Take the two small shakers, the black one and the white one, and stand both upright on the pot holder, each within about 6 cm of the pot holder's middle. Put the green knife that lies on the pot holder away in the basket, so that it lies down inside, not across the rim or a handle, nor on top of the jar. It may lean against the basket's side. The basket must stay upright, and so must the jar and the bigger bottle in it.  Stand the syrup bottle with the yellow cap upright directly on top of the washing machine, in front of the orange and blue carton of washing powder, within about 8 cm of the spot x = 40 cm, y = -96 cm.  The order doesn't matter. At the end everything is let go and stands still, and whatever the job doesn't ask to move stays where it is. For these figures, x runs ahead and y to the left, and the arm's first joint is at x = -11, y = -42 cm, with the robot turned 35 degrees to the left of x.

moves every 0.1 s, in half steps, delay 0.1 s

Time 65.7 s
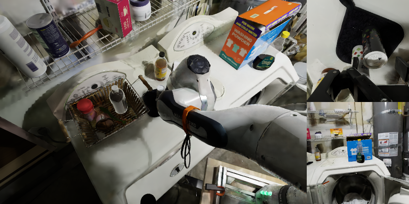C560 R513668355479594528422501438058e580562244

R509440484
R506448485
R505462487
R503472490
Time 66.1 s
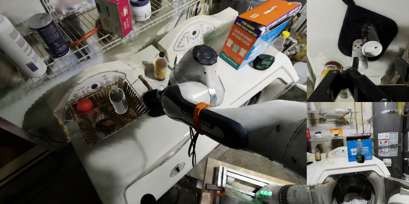C560 R514658353479594527422500438058e586558241

R501486494
R502496496
hold
hold
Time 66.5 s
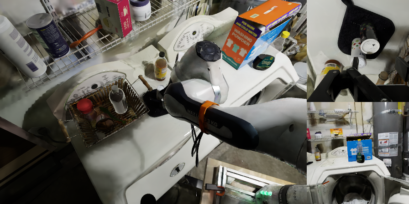C560 R515655352478594526422499438058e588557241

hold
hold
hold
hold
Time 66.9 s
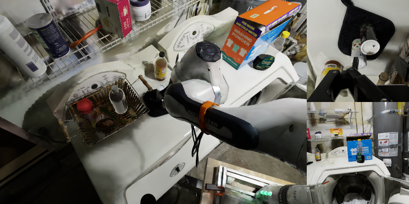C560 R515656352478594526422499438058e588556241

hold
hold
hold
hold
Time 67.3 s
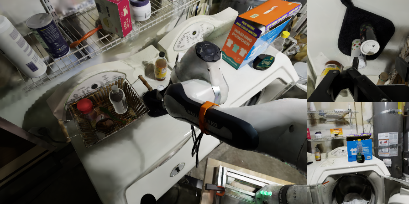C560 R515656352478594526421499438058e588556241

hold
hold
hold
hold
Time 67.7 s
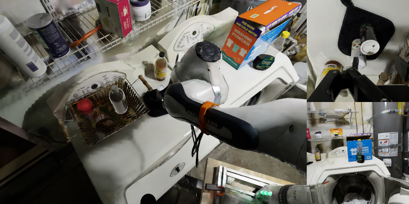C560 R515656352478594526421499438058e588556241

hold
hold
hold
hold
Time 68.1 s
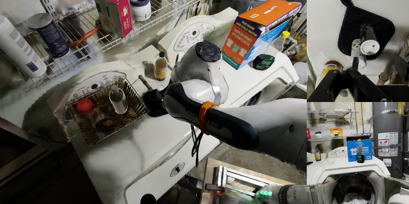C560 R515656352478594526421499438058e588556241

done
